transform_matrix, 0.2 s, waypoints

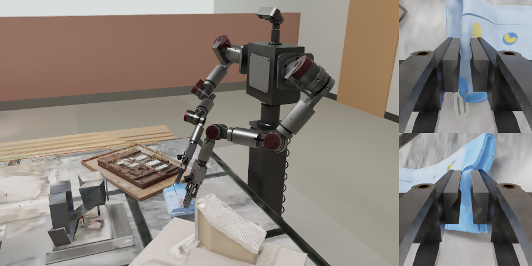R 483 44 92, 55 43 -72, -8 -83 -56, 8. L 507 265 90, 34 -3 -94, -11 -99 -1, 9. Camera 934 1616 943, -32 -88 -34, -94 34 0
right matrix: 0.834 -0.083 0.545 0.483 -0.363 -0.827 0.429 0.044 0.416 -0.556 -0.720 0.092; gripper: 0.008
left matrix: 0.933 -0.107 0.345 0.507 -0.104 -0.994 -0.027 0.265 0.346 -0.011 -0.938 0.090; gripper: 0.009

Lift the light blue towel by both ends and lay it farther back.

right matrix: 0.834 -0.082 0.546 0.489 -0.364 -0.826 0.431 0.043 0.416 -0.558 -0.719 0.082; gripper: 0.000
left matrix: 0.932 -0.109 0.345 0.514 -0.105 -0.994 -0.029 0.266 0.347 -0.009 -0.938 0.081; gripper: 0.000
